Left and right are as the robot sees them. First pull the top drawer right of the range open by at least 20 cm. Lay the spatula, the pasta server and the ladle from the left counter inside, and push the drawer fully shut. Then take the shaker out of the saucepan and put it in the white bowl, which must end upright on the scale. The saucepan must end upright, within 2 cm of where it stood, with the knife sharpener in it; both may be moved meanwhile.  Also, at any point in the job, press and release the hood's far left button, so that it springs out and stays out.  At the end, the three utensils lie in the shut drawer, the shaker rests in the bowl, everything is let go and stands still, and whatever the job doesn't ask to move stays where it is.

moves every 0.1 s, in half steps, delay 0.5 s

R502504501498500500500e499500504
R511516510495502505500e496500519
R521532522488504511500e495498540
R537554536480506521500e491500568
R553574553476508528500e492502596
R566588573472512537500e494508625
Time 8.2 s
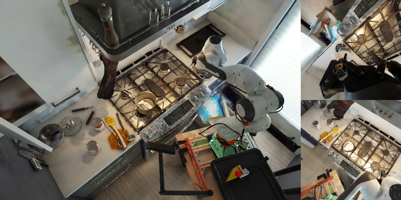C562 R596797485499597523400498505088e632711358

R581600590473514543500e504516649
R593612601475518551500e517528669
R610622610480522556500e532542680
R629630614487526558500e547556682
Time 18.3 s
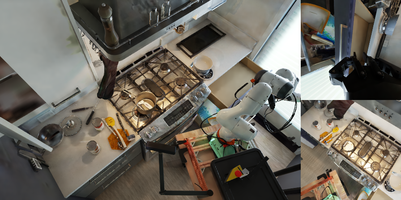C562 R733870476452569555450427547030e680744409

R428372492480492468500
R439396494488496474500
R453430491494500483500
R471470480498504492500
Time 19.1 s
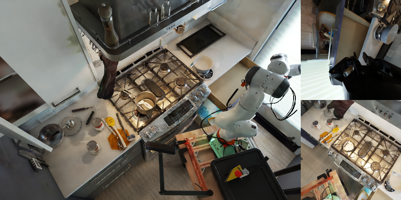C562 R717834483468586539428451550030e656720395

R491492496
R494490499
R498492500
hold
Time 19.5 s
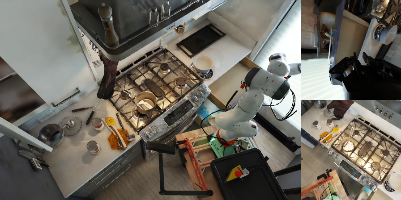C562 R716834480469587538428452551030e654718392

hold
R502504500
R502504501
R502504501
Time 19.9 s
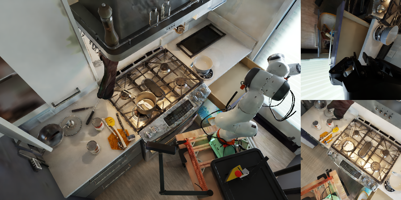C562 R715833480470587538428453551030e653717390

R502504501
R502504501
R502504501
R502504501
R502504501
R487504513500494498500e499502506
R440508541497482497500e489502513
R367510580494460493500e474502520
R275514620493436487500e458502530
R314510599495448489500e465502525
R254506607496434484500e451502526
R185504594498416482500e436502523
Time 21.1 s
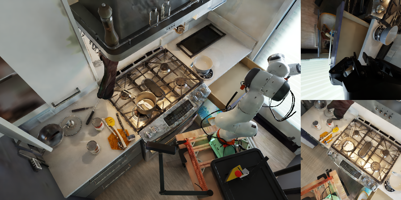C562 R713833480470588538427453550030e652717390

R251500566501432485500e450502516
R168496555504416481500e433500512
R278494527503440487500e456500504
R185488497508418482500e438500498
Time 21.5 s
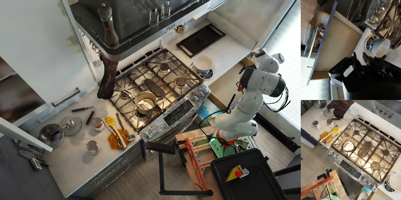C562 R682836496465590524413459528030e646717394

R278488490507440488500e456498496
R168482448513414485500e435498486
R261484453510438489500e454498486
R165474391518412488500e434496474
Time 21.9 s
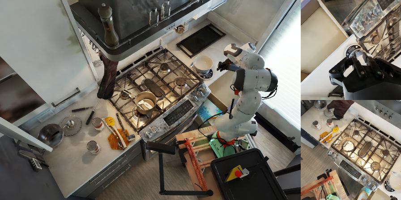C562 R634837505466594509406467490030e637718396

R266478413515436492500e456496477
R185468337521410491500e440496463
R284472376515436494500e460496470
R219464290521414495500e448496455
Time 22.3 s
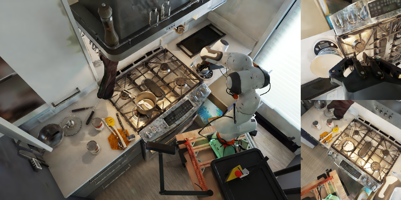C562 R590837500471596500415474454030e628718396

R310470347516438498500e467496465
R261460258523416501500e458496450
R340468326516440500500e473496463
R311458242521422503500e467496448
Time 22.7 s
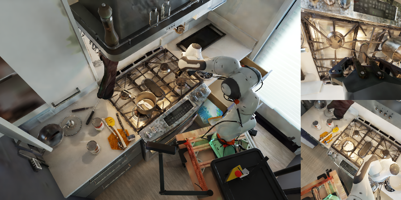C562 R545835479476597497440483422030e619718392

R378466319515446503500e481496461
R361458247518432508500e478496450
R371452203521424510500e481494443
R407462269516440509500e488496456
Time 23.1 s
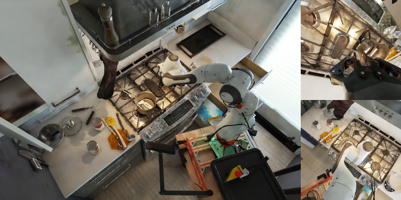C562 R510831447478597497475491404030e612717386

R428460260514444509500e492496455
R454464303512452509500e495496462
R467470352510462508500e498496472
R482478414507478504500e500498482
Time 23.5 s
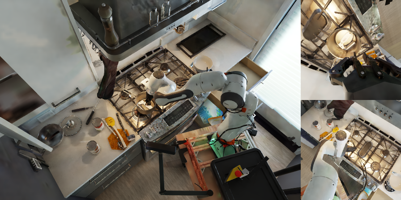C562 R488827410476597497510500400030e608717380

R491484469505490503500
R495488505
R497490513
R497490513
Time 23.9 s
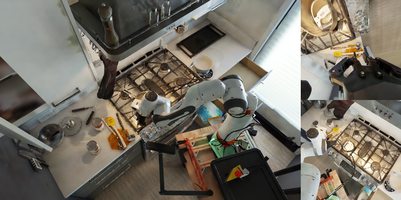C562 R478822373473596496537506407030e606716374

R498490511
R498492509
R499494506
R503496503
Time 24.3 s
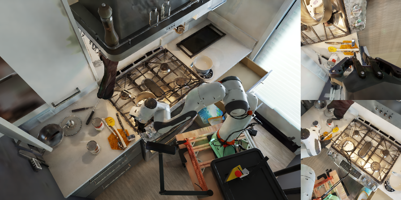C562 R477821368472596496541508409030e606716372

R502498501
hold
hold
R504500499
